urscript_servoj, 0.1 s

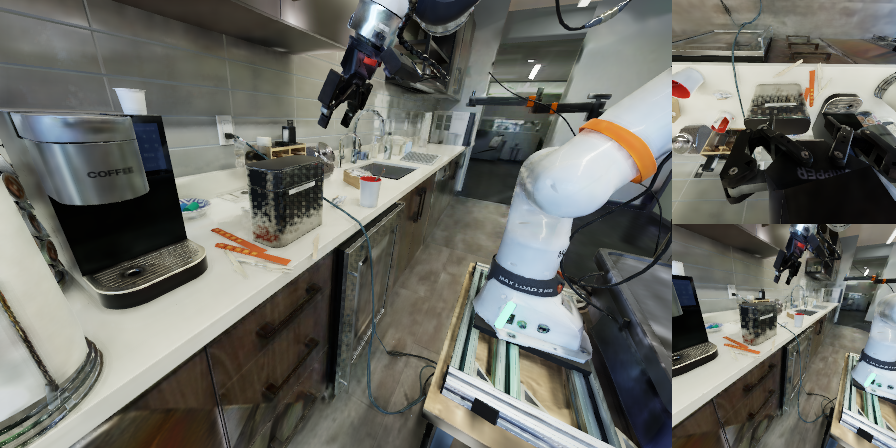R joints 4 -41 14 -144 3 130 12, 430 134 324, 42 2 -91, -3 100 1, 88. Camera 90 635 354, 49 -77 -40, -83 -55 5
servoj([0.0694, -0.7199, 0.2450, -2.5159, 0.0550, 2.2624, 0.2166])
rq_move(0)

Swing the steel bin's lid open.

servoj([0.0492, -0.6866, 0.2838, -2.5357, 0.0370, 2.3931, 0.2547])
